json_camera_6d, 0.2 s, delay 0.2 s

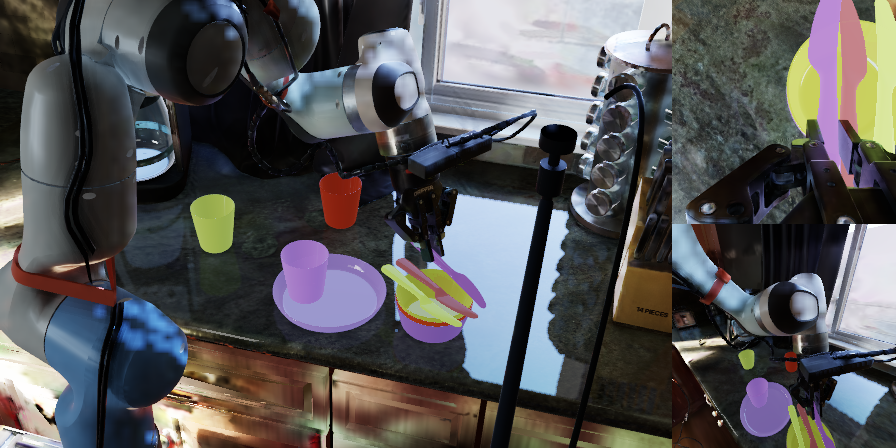R 151 43 1279, 25 93 29, -79 36 -49, 18. Camera 889, 0 -81 -59
{"arm": {"position": [0.151, 0.043, 1.279], "rotation": [0.558, 0.106, -0.823, -0.792, 0.363, -0.490], "gripper": 0.018}}

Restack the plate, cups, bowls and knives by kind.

{"arm": {"position": [0.154, 0.057, 1.291], "rotation": [0.557, 0.104, -0.824, -0.794, 0.359, -0.491], "gripper": 0.000}}
